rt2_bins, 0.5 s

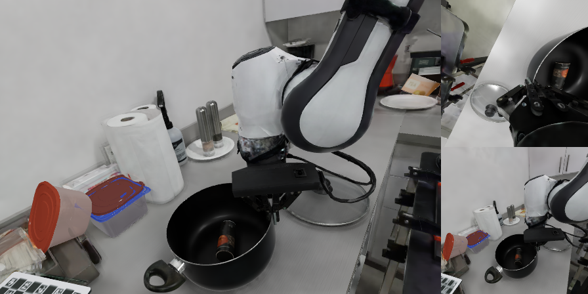R 425 255 104, -5 -2 -100, 84 54 -5, 4. Camera 234 589 483, 61 -65 -45, -77 -62 -14

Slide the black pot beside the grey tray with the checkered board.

0 124 137 114 128 127 128 255
